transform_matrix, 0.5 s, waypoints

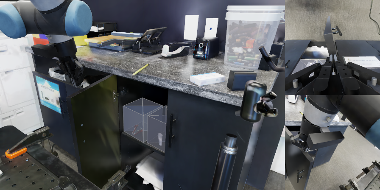R 495 280 3, 22 2 -98, -3 100 2, 1. Camera 92 -319 248, 73 55 -40, 60 -80 0
matrix: -0.976 -0.031 0.216 0.495 -0.027 0.999 0.023 0.280 -0.217 0.016 -0.976 0.003; gripper: 0.001

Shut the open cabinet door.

matrix: -0.984 -0.002 0.178 0.474 -0.002 1.000 -0.001 0.313 -0.178 -0.001 -0.984 -0.053; gripper: 0.000
